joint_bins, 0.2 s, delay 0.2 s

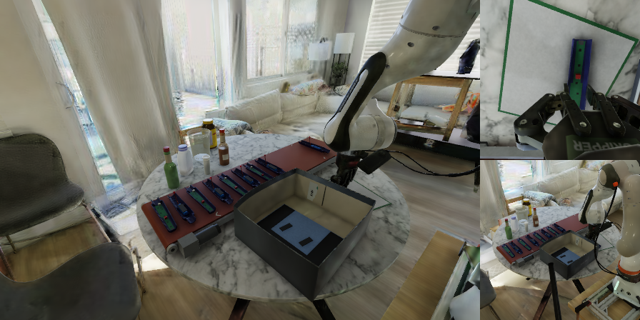R joints 2 18 -21 -144 18 161 -36, 427 -175 20, 1 -1 -100, -1 100 -1, 35. Camera 118 510 510, 71 -53 -46, -60 -80 -3

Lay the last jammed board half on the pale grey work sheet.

128 128 128 128 128 128 128 0
